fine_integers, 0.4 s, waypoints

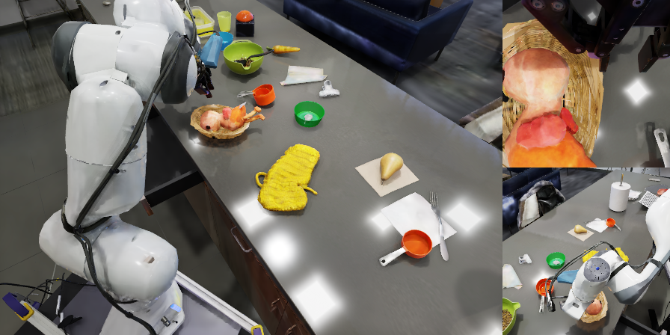R 661 253 115, 25 -17 -95, 91 38 17, 38. Camera -54 -322 781, 55 30 -78, 48 -87 0
66090,25311,11490,15984,23438,-18,3781

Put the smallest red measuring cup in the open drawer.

78386,19865,12493,14674,25302,-1832,3754
